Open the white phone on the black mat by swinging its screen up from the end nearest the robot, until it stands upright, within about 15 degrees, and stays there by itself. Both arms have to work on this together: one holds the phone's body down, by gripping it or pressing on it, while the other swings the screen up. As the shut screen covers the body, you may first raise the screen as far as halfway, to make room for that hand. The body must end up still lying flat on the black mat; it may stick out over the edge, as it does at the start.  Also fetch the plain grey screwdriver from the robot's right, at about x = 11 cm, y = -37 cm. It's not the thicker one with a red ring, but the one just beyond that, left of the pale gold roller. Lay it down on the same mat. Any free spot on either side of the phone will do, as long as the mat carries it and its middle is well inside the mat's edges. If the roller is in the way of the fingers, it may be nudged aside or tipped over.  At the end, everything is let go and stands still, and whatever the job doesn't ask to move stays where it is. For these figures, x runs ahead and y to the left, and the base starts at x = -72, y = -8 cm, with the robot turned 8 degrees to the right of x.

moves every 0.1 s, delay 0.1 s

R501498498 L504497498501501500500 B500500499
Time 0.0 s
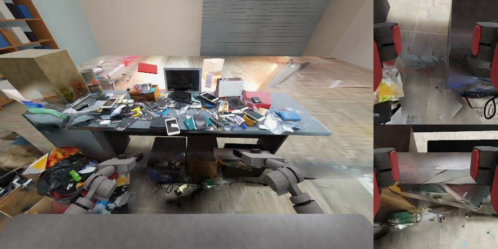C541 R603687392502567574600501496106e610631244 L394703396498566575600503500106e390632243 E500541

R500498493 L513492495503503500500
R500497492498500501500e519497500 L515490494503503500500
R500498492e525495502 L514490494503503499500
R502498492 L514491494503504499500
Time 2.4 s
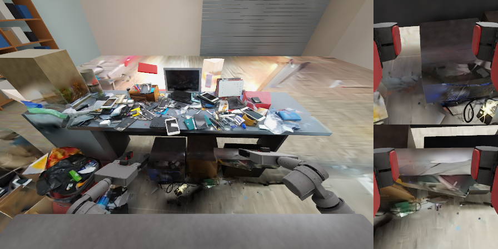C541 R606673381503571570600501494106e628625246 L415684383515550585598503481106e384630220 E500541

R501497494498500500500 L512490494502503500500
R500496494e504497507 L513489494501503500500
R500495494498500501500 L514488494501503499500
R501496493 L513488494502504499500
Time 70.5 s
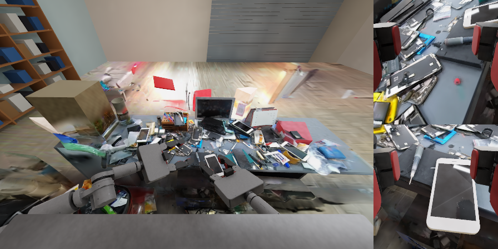C540 R539668357468547582593499536106e637629238 L502664373573540556539543418106e367626267 E500541

B496511478
B496511477
B497511477
B497512477
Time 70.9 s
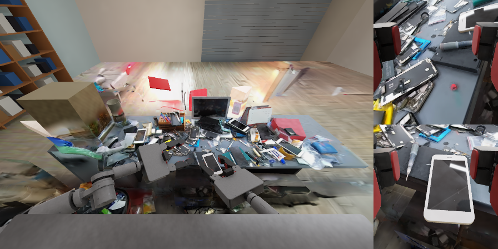C542 R534667353469547583594499535106e631628232 L497663369573540555539543418106e362625264 E500541

B497512477
B497512478
B497512478
B497512478
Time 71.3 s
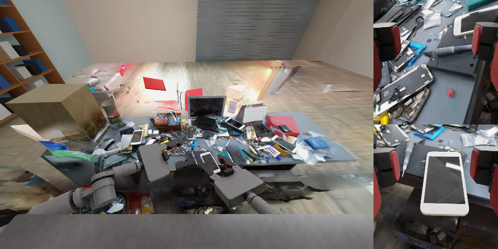C542 R534667353469547583593499536106e631628233 L497663369573540556539543418106e362625263 E500541

B496512478
B497509483
B498506488
B498503493
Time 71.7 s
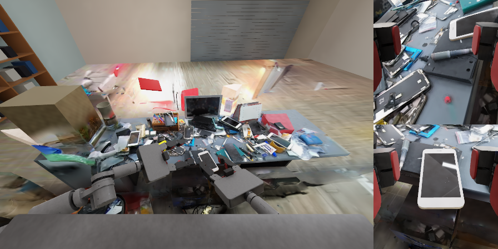C541 R538665356467547582593499537106e638625238 L501660371572540557540543419106e368622263 E500541

hold
hold
hold
hold
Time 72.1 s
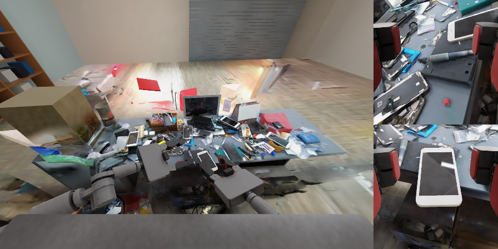C541 R538665356467547582593499538106e638625238 L501660371572540557541542419106e368622263 E500541

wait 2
R501504500 L503502501
R501508501 L506505503
R501510501 L507506503
R501509501501501499500 L506506503
R501507501e495502492 L505503502
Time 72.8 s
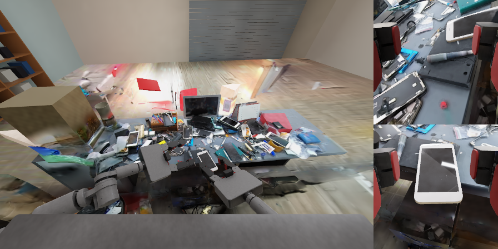C541 R538668357467547582593499537106e638625238 L503662372572540557541542419106e370623263 E500541

R501506501 L505503502
R501506500 L505503502
R501505501 L504503502
R500505501 L503503502501501500500
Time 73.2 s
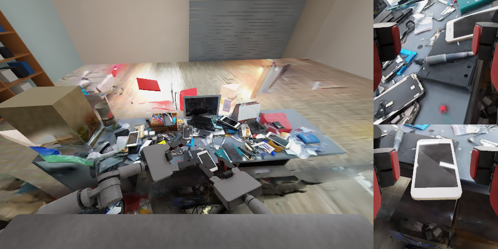C541 R539671357468547582593499537106e637625236 L504664373572540557541542419106e372624264 E500541

R500505501 L503502502
R501504500 L503502502e508504497
R501504500e497501493 L503503502e508505496
R500504501e496502493 L504503500
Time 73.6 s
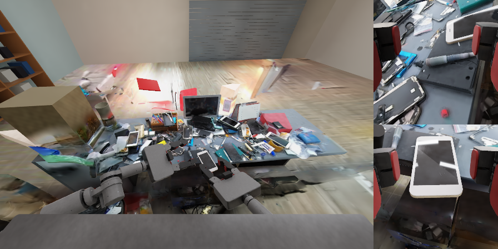C541 R539673357468547582593499537106e637625236 L506664374573539557540543419106e374624264 E500541

R501504501 L502502501
R500502500 L502501501
R500502500
R500503500
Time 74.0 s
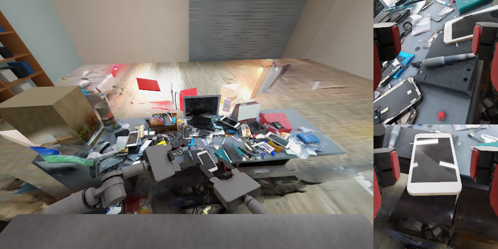C541 R539674357468547582593499537106e637625234 L507665374572539557540543419106e375625264 E500541

R500504500
R500503500
R500503500
R500503500
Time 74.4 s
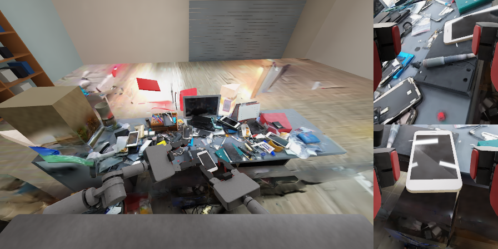C541 R539676357468547582593498537106e637625234 L507665374572539557540543419106e376625264 E500541

R500503500 Le504503496
Le504503496
hold
hold
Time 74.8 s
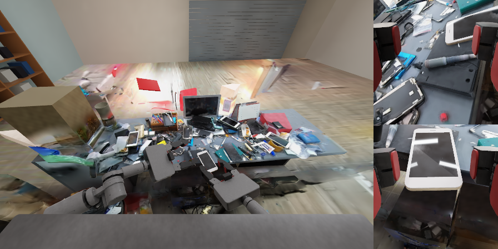C541 R540677357468547582593498537106e637625234 L507665375572539557540543419106e376626263 E500541

hold
hold
R500500500501500500495
R499500501501500500495
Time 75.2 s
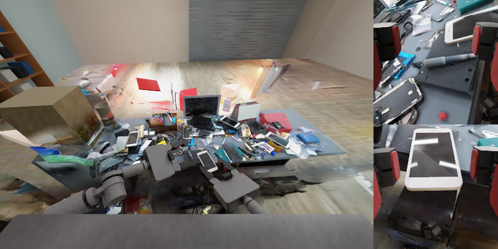C541 R540677358468546583593498537099e637625234 L507665374572539557540543419106e376626263 E500541

R499500502500500500495
R499500503500500500495
R499500503500500500495
R499499503500500500495
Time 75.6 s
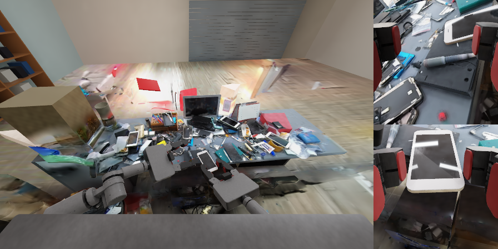C541 R539676358468546583593499537087e636626234 L507665374572539557540543419106e376626263 E500541

R499500503500500500495
R498500503501500500495
R499500504501500499495
R499500504500500499495
